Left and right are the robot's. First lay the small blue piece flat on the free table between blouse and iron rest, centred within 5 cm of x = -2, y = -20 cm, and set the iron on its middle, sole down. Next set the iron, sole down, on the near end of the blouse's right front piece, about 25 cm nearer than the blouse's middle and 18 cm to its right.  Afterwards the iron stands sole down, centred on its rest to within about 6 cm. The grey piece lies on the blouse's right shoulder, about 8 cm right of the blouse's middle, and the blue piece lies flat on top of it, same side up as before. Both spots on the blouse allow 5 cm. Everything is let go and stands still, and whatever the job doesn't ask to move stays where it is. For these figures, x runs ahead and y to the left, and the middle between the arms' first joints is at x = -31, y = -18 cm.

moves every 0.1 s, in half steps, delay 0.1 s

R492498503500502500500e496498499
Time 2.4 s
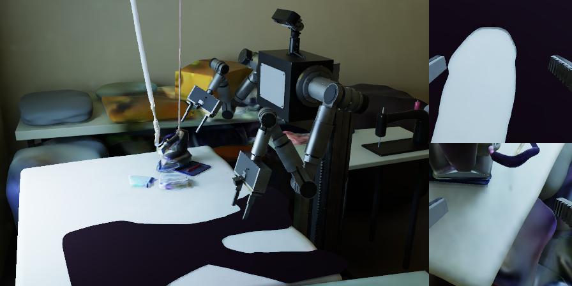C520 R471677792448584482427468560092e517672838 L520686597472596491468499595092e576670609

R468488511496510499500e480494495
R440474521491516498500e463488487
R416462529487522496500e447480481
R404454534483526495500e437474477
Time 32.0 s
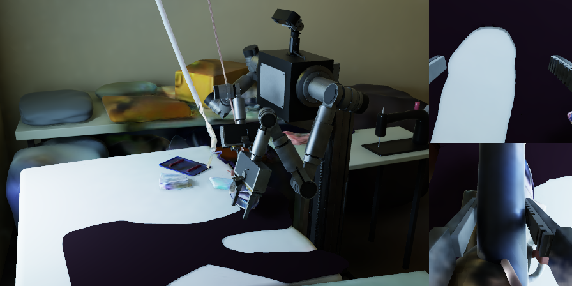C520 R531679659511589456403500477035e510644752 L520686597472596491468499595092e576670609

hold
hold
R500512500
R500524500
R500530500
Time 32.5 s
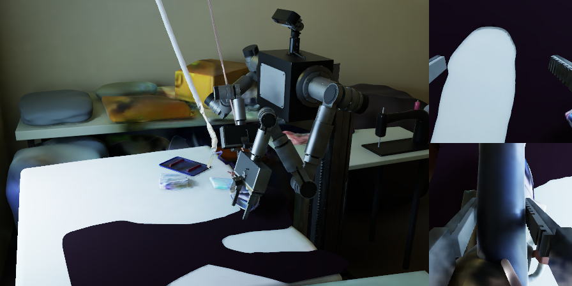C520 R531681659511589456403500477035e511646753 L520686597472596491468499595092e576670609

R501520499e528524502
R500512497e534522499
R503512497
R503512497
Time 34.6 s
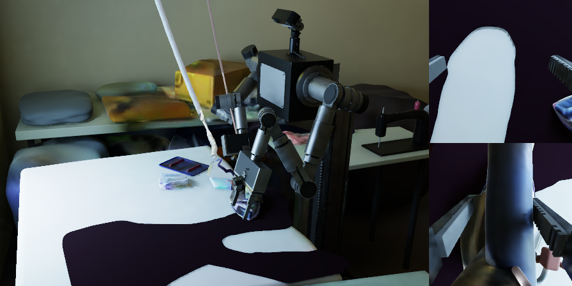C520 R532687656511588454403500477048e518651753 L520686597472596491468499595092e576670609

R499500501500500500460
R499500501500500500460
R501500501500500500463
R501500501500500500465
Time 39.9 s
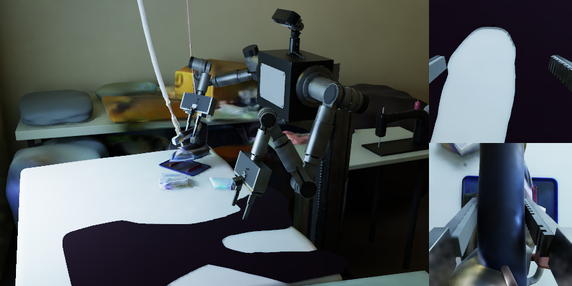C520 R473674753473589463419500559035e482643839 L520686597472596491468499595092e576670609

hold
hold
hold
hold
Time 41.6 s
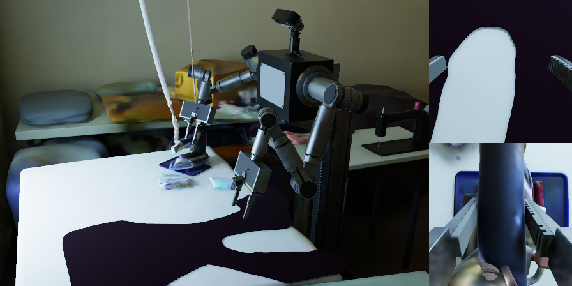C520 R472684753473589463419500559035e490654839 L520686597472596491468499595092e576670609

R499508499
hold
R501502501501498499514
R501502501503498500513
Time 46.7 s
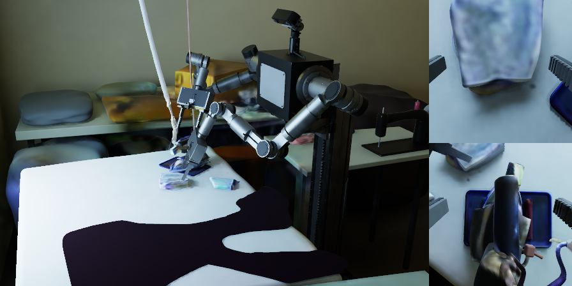C520 R469667749472588462419500559092e483650823 L467700706457590508492487599092e548653654

L503516500
L497514500e519514520
L490522499e521514527
L492526500
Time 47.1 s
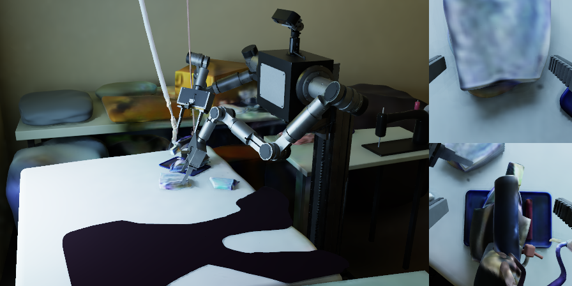C520 R469667749472588462419500559092e483650823 L466705705457590508493488599092e551655655

L493524499
L494518497
L496510499
L497506500500500500495e509504514
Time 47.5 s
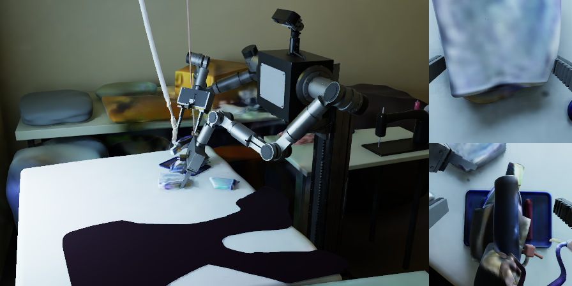C520 R469667749472588462419500559092e483650823 L465709706457590509493487599092e552656657

L499502499500500500495e509504514
L501502501501500499491
L500500500500500500491
L500500500500500500491
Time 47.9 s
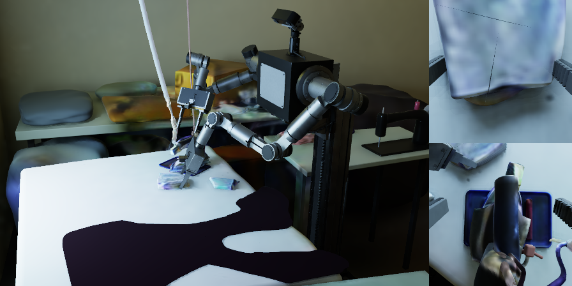C520 R469667749472588462419500559092e483650823 L464709705456590508493488599088e553657658

L500500500500500500495
L500500500500500500495
L501488501500500500495
L500476500500500500505
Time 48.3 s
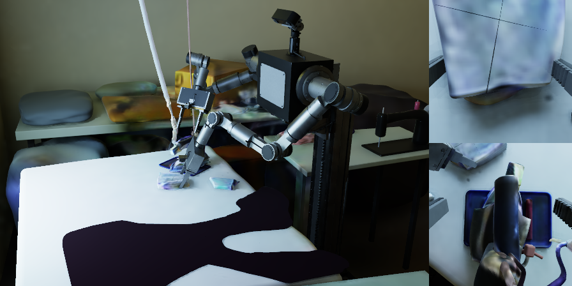C520 R469667749472588462419500559092e483650823 L465708705457590508493488599086e552656658

L500472500
L499470501
L500472500500500500505
L499472499
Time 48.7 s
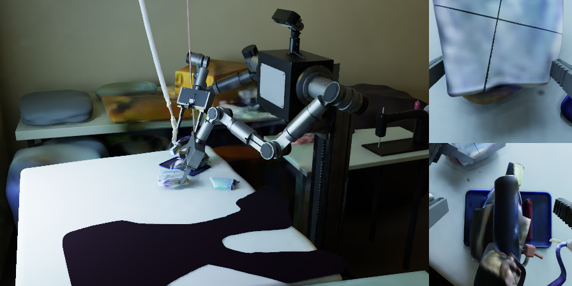C520 R469667749472588462419500559092e483650823 L465703705457590508493488599084e551655659

L497470500
L499470501
L500482500
L500494500
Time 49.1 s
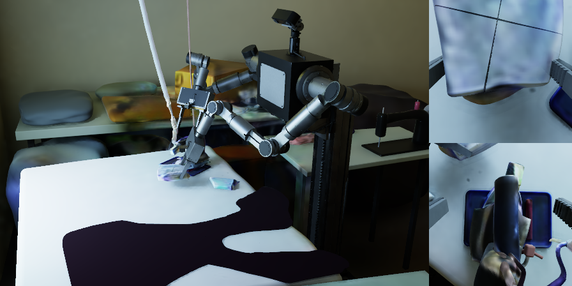C520 R469667749472588462419500559092e483650823 L465697705457590508493488599084e550653659

hold
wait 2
L498498496e501502499
L494496486501502501500e501504496
L490492472503502500500e504506493
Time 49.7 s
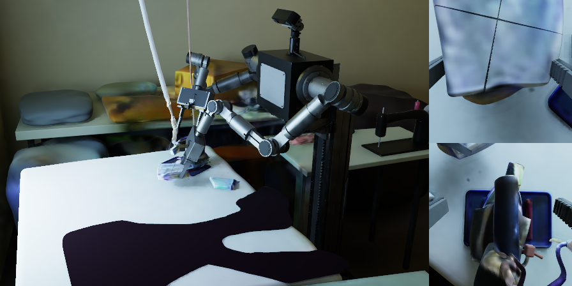C520 R469667749472588462419500559092e483650823 L464696705457590509494487599084e550653659

L488488454501502499500e502506491
L485486440503504500500e504508490
L483486424504502498500e507510490
L486488409504502498500e507510490
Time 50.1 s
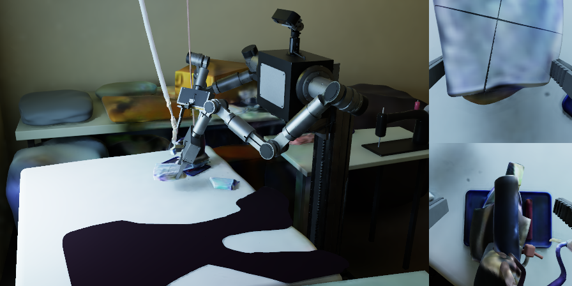C520 R469667749472588462419500559092e483650823 L462694694458590512496485599084e551655657

L490488396e509512487
L497494383503500500500e511512485
L505498374e511514485
L514502366501498501500e512514487
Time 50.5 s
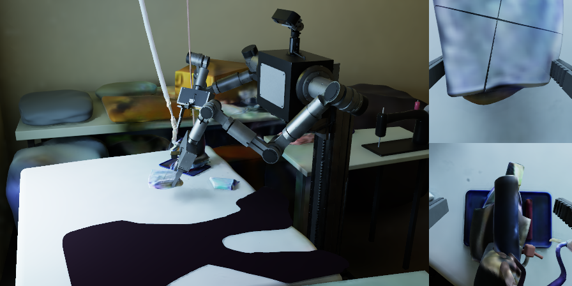C520 R469667749472588462419500559092e483650823 L460692667458590515498483598084e553657654

L524508365e514514488
L536512364499496501500e514514488
L546516371e514512491
L555518379497496500500e512510492
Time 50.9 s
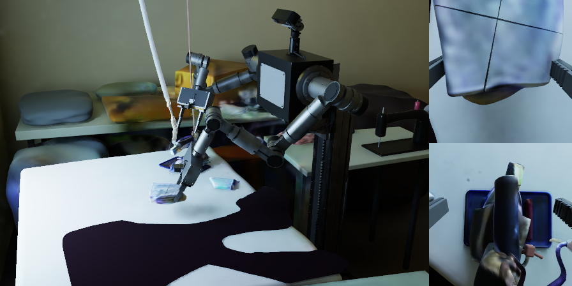C520 R469667749472588462419500559092e483650823 L467694638457589514498483599084e555660652

L561520390e511510494
L560518403497496500500e511508494
L556518421496496499500e510508495
L548514439e506506497
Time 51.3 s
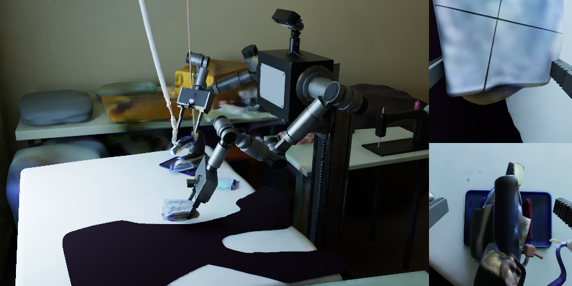C520 R469667749472588462419500559092e483650823 L480698617457589510495486599084e557662651

L536512457499496499500e504504498
L522508476e503504500
L508502491e501502499
hold
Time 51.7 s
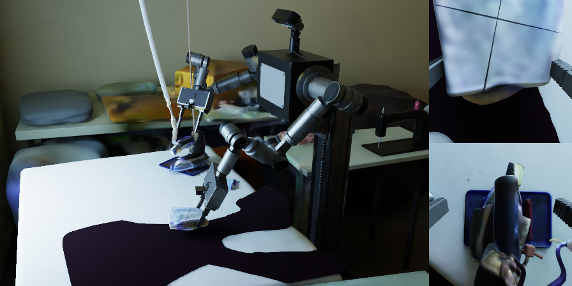C520 R469667749472588462419500559092e483650823 L485700611457590509493487599084e558663650

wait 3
L500512500
L500524500
L501528501
L501530501
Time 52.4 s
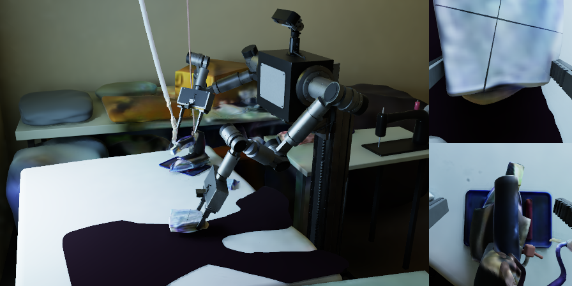C520 R469667749472588462419500559092e483650823 L485703611457590509493487599084e560664651

L500530500
L501520499
L500512500e511510491
L500510500e511510491
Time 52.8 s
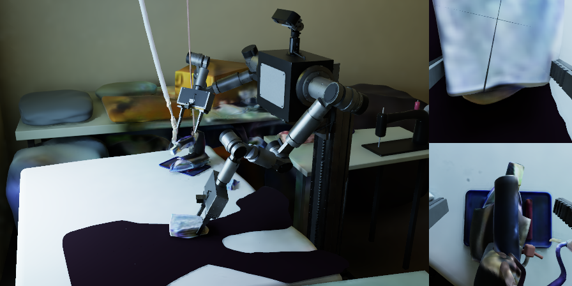C520 R469667749472588462419500559092e483650823 L485708611457590509493487599084e562665651

L503508500500500500514
L501504501500500500509
L500502500500500500505
hold
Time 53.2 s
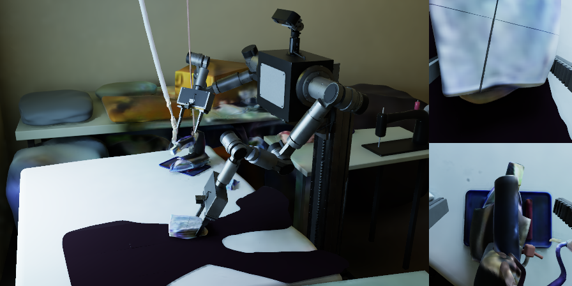C520 R469667749472588462419500559092e483650823 L484708611456589509494487599091e563666650

hold
hold
L503488500
L504476501
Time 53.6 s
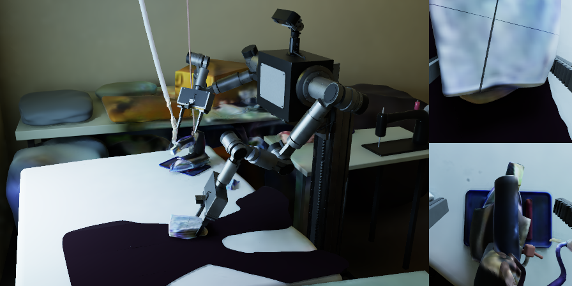C520 R469667749472588462419500559092e483650823 L485708611456589509494487599091e563666650

L504472501
L504474498
L503474500
L503472500
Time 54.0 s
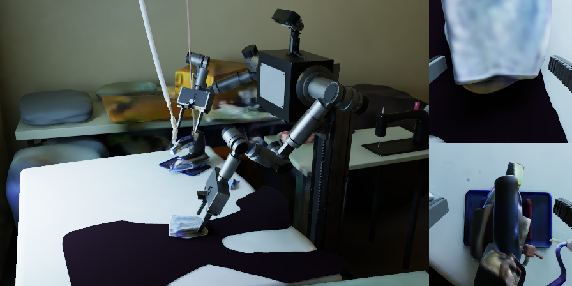C520 R469667749472588462419500559092e483650823 L486703611457590509493487599092e561665649

L503470500
L503472500
L500482500
L500494500
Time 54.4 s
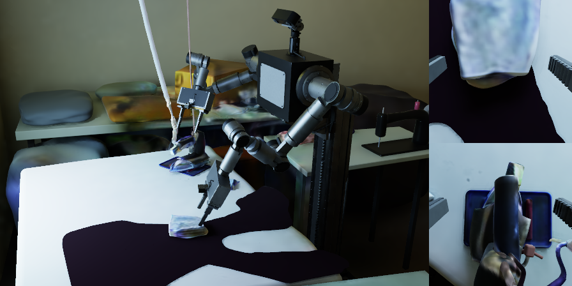C520 R469667749472588462419500559092e483650823 L487697611457590509494487599092e559663649

Le502504491
Le502504491
hold
hold
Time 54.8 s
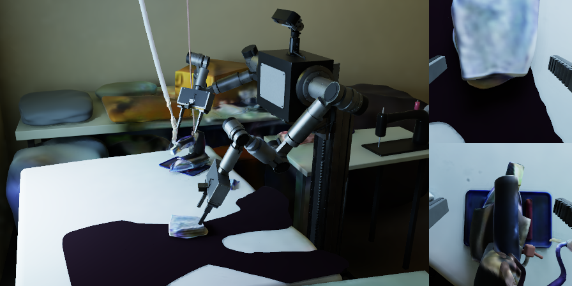C520 R469667749472588462419500559092e483650823 L487696611457590509493487599092e559663648

hold
L497500506e500500497
L491498522501502499500e499500499
L483494542503506497500e497500500
L477492563503508497500e499500501
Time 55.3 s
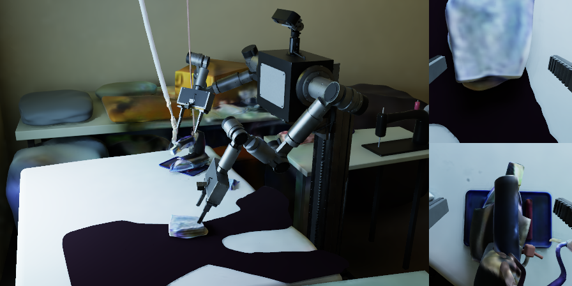C520 R469667749472588462419500559092e483650823 L485696615458590510495486599092e559663648

L474490582503508497500e500500506
L477490599503510494500e500500508
L483492612504512493500e499500510
L489494624502512491500e500500511
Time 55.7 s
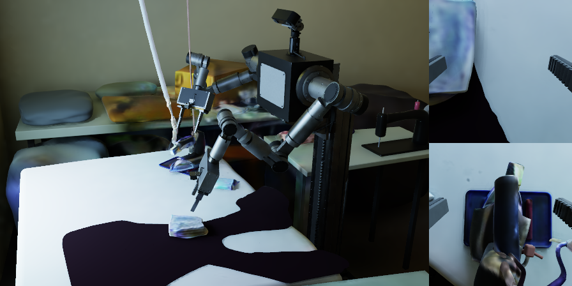C520 R469667749472588462419500559092e483650823 L480693636462591515501484599092e559663650

L498496635500512492500e502500513
L511500635498512490500e503502514
L525504638497512489500e502500515
L537506632495512490500e501500517
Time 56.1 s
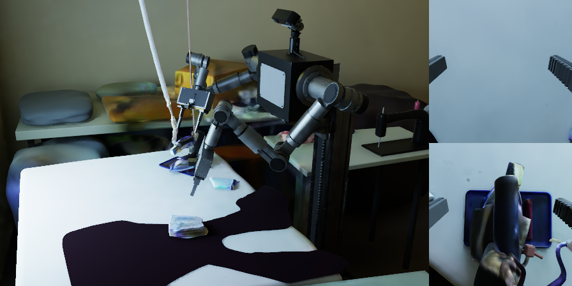C520 R469667749472588462419500559092e483650823 L481693665470594517508485599092e559663653

L545510623494510492500e504500517
L553512614493510490500e502498518
L558514602491508492500e502498518
L556514587491506495500e502498515
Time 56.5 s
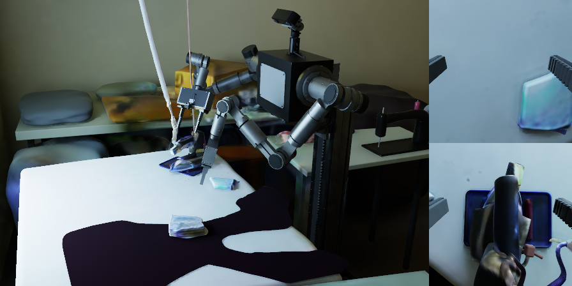C520 R469667749472588462419500559092e483650823 L492695690477596514513489599092e559663657

L554514571491506495500e502498515
L550514557490504496500e502498515
L541510544493502499500e502498510
L531508531494502500500e502500507
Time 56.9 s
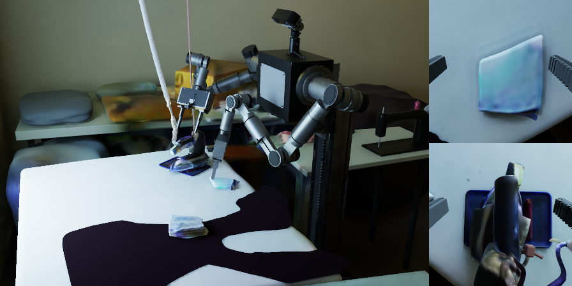C520 R469667749472588462419500559092e483650823 L502697703479597508516495599092e559663659

L518506516e500498506
L507504507e500500503
hold
hold
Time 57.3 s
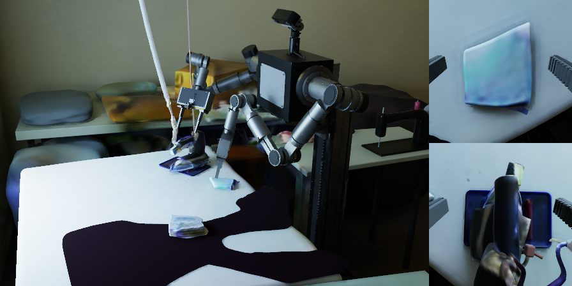C520 R469667749472588462419500559092e483650823 L504698705479598507517497599092e560663660

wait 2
L503512500
L503524500
L503530500
L501528501e523512513
L501526501e526512519
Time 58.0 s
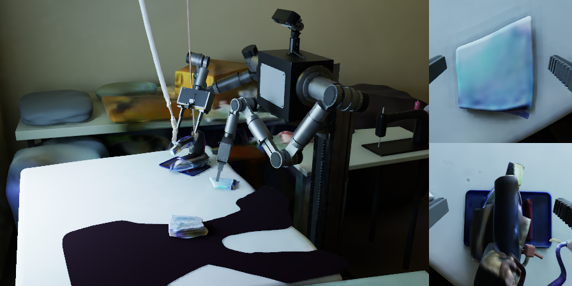C520 R469667749472588462419500559092e483650823 L505704705480598507517497598092e562665659

L504528504
L503528503
L503530500
L501518499e519506518
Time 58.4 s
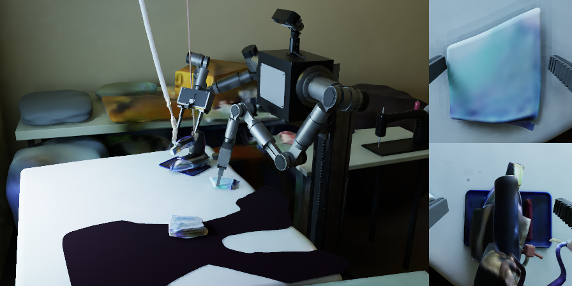C520 R469667749472588462419500559092e483650823 L505709706480598507517496599092e566667661

L500512500e519504523
L501514501
L501508501499500499495
L500500503499500499495
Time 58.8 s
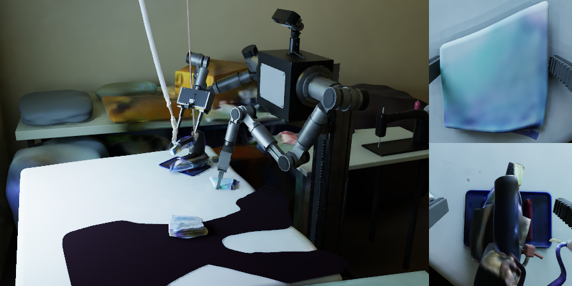C520 R469667749472588462419500559092e483650823 L505711706479598506516497599090e569668663

L500502500500500500495
L500502500501500501495
L499500501500502500495
L500500503501502499495
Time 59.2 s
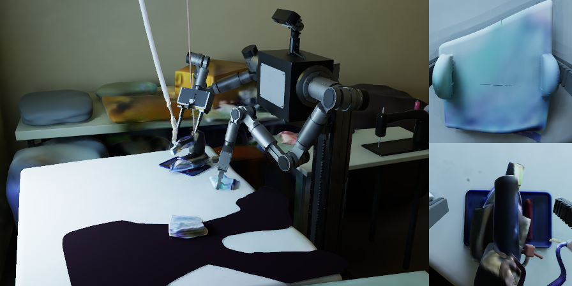C520 R469667749472588462419500559092e483650823 L505711705479598506515497599087e569668663

L500500503500502500508
L500490503
L500478500
L501474499e501492520
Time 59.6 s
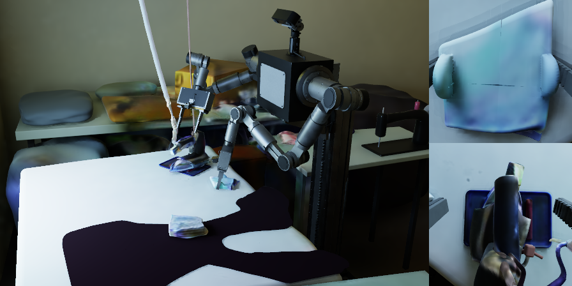C520 R469667749472588462419500559092e483650823 L505710705480598506516497599086e568667664

L499470501e502492524
L500476503
L500476500
L500474500
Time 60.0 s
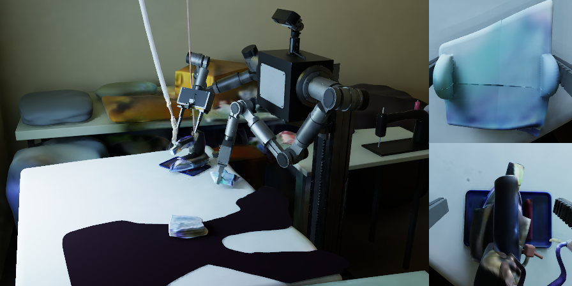C520 R469667749472588462419500559092e483650823 L506704706480598506517497599086e568666667

L500472500
L500472500
L499474501
L499488499
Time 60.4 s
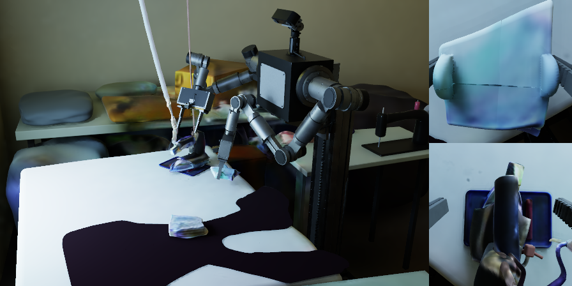C520 R469667749472588462419500559092e483650823 L506699706480598506516497599086e566664668

L500496500
hold
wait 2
L494502495e499500499
L484502479500498500500e494498495
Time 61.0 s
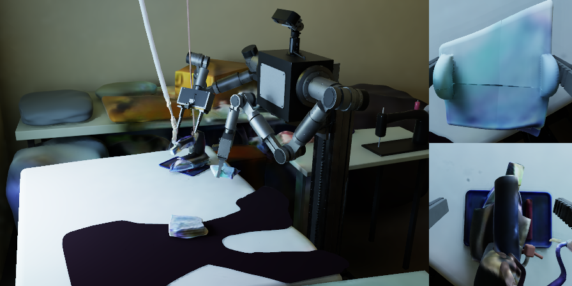C520 R469667749472588462419500559092e483650823 L505698705480598506517497599086e565663668

L470502462497496500500e488496489
L455502442494494500500e481494485
L444502422494494500500e478492480
L438502405494494500500e476490475
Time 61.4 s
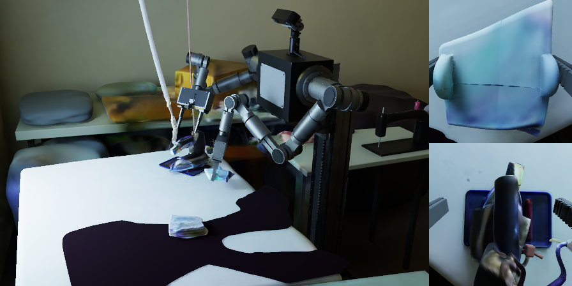C520 R469667749472588462419500559092e483650823 L497699694480598503513499599086e562662666

L436500392494492500500e472488474
L437496382494492500500e471484473
L440492371494492500500e468480470
L445490368497490500500e468478470
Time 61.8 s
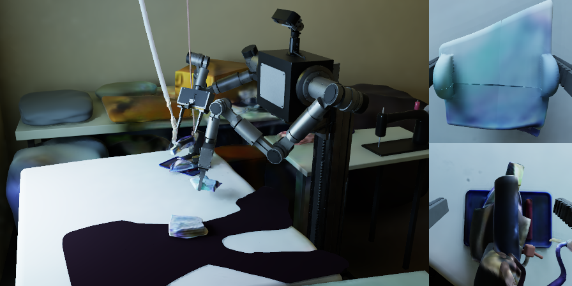C520 R469667749472588462419500559092e483650823 L483699669481598498508504600086e556659660

L452488366497490500500e466474469
L462486367500492500500e468472470
L471484375e471470473
L480486383503494500500e472470474
